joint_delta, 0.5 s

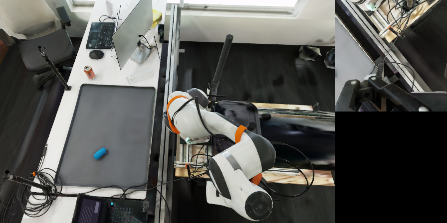R joints 43 28 91 -60 -25 46 74, 84 -439 610, -6 31 -95, 75 -61 -25, 88. Camera -101 -597 1481, -4 46 -89, 100 7 0

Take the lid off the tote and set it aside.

R552573568584481450563500
